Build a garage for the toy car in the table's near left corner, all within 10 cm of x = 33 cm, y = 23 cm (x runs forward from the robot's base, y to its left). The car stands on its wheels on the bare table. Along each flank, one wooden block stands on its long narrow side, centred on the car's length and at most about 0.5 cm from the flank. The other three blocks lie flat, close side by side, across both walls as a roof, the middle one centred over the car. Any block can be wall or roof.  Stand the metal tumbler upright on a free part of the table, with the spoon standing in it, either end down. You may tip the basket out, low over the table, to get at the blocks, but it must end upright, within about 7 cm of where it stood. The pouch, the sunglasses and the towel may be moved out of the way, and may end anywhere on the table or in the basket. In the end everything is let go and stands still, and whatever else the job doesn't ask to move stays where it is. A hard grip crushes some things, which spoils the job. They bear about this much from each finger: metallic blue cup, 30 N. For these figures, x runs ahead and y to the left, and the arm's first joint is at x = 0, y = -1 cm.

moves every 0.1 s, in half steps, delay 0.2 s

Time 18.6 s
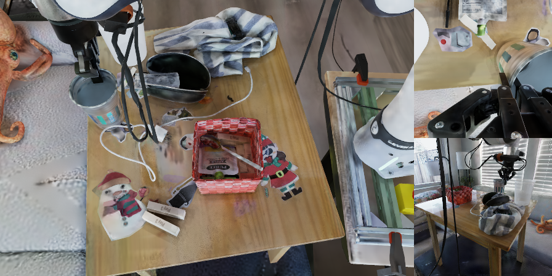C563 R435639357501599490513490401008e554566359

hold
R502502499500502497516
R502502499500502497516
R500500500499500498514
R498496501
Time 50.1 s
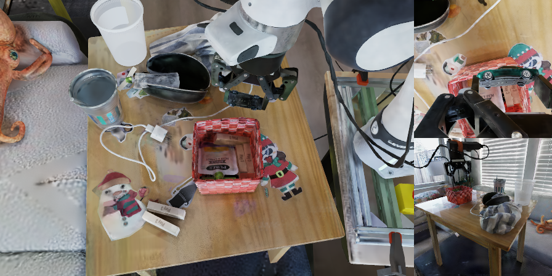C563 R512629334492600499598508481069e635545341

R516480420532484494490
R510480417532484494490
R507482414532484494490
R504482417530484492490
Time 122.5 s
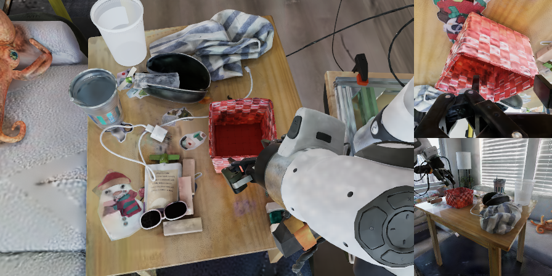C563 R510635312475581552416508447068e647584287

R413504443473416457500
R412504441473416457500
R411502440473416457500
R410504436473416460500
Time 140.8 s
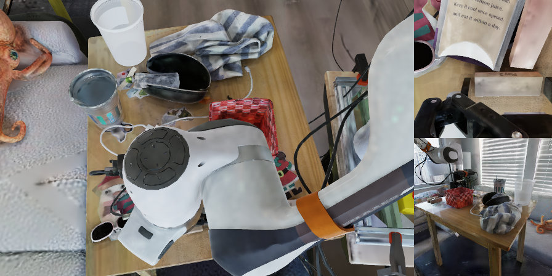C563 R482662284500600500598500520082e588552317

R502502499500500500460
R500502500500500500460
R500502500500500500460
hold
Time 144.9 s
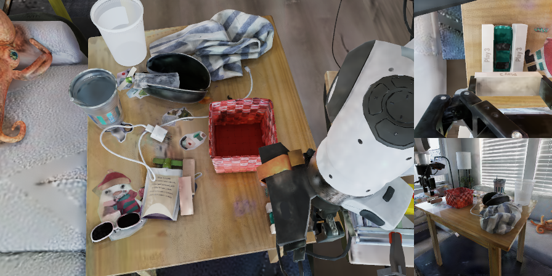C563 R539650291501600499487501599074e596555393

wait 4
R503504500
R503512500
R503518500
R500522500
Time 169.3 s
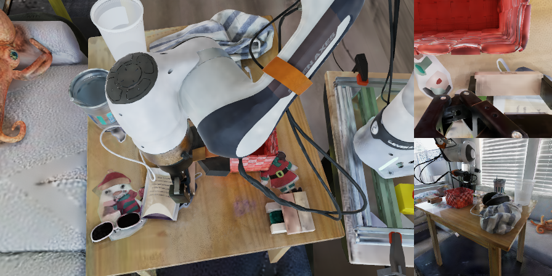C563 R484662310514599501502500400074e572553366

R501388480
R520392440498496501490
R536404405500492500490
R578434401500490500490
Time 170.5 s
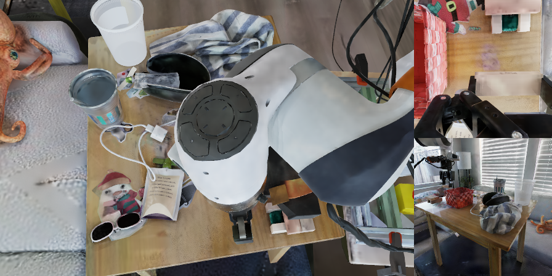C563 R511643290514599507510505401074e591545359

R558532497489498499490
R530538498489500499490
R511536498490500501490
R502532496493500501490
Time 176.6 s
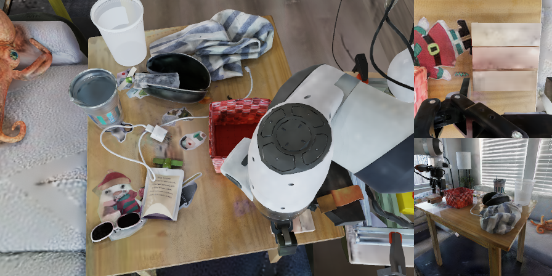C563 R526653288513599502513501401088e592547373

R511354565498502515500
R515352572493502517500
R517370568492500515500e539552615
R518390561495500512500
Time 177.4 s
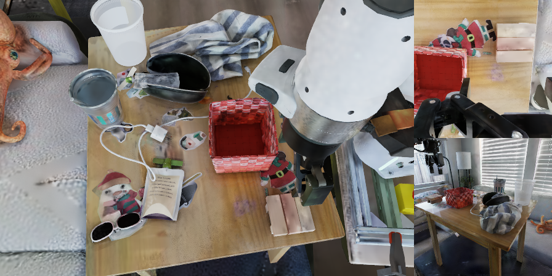C563 R527620299499600499512499401088e603554393

R506504510
R506504510
R504502507
R504500505
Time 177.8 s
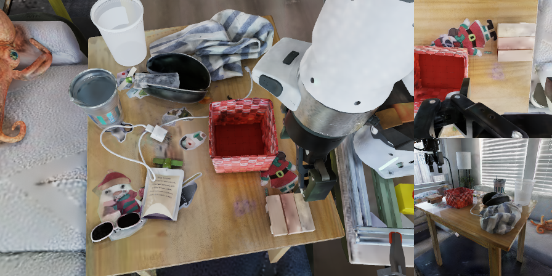C563 R528619300499600500512500401088e603555395

hold
hold
hold
hold
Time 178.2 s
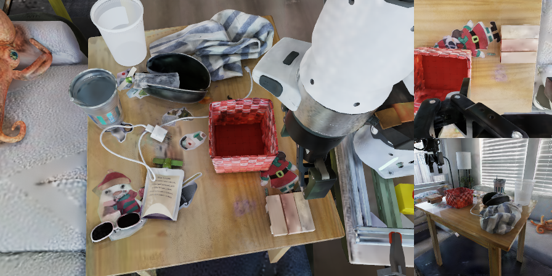C563 R528619301499600501512501401088e603555395

hold
hold
hold
hold
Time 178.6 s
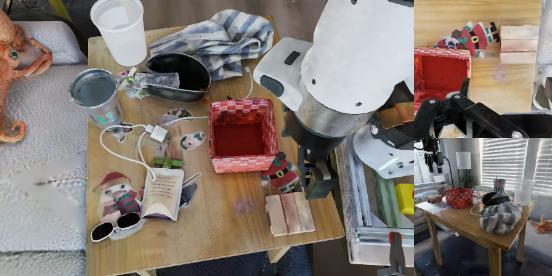C563 R528619301499600501512501401088e603555395

hold
hold
hold
hold
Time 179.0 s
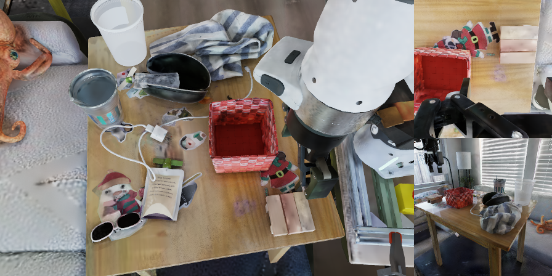C563 R528619301499600500512500401088e603555395

hold
hold
hold
hold
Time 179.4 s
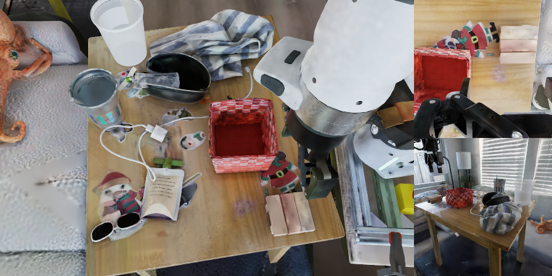C563 R528619301499600500512500401088e603555395

hold
hold
hold
hold
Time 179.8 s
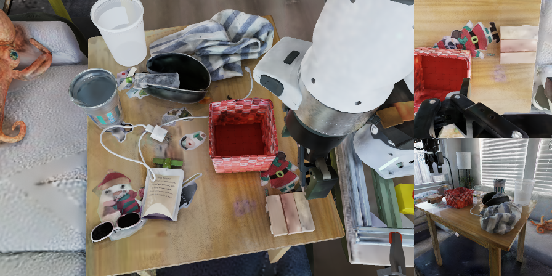C563 R528619301499600500512500401088e603555395

done
